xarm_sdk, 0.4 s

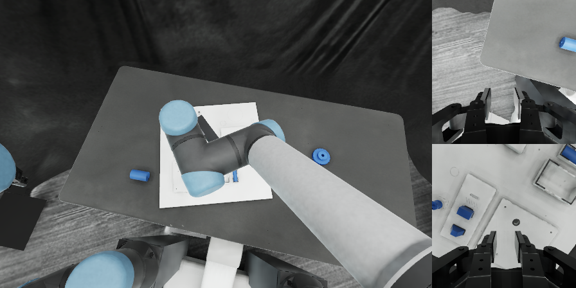R 340 141 87, 0 0 -100, -71 -70 0, 23. L 164 506 268, 0 0 -100, 26 -96 0, 29. Camera 143 26 758, 37 7 -93, 18 -98 0
right.set_servo_cartesian([339.7, 141.0, 86.9, -179.9, 0.2, -45.5])
right.set_gripper_position(232)
left.set_servo_cartesian([163.9, 505.9, 267.8, -179.8, 0.2, 15.3])
left.set_gripper_position(289)

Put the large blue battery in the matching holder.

right.set_servo_cartesian([315.1, 238.6, 77.4, -179.9, 0.2, -69.1])
right.set_gripper_position(231)
left.set_servo_cartesian([164.0, 505.9, 267.9, -179.7, 0.2, 15.3])
left.set_gripper_position(290)
